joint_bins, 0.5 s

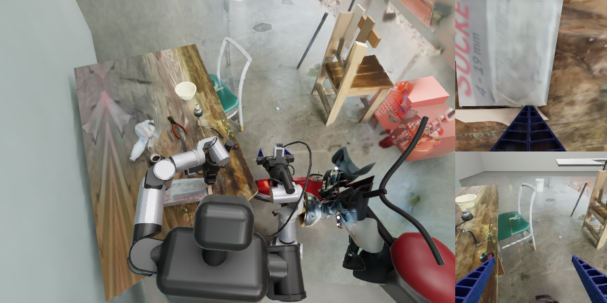R joints -24 -14 -8 -130 -17 70 -87, 534 -221 191, 96 14 -25, 15 -99 0, 103. L joints -100 30 -88 -63 97 89 -72, 423 94 19, -8 28 -96, 96 27 -1, 0. Camera -119 -34 1185, 53 2 -85, 6 -100 2

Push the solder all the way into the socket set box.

128 128 128 128 128 128 128 255 128 126 125 128 127 133 126 0
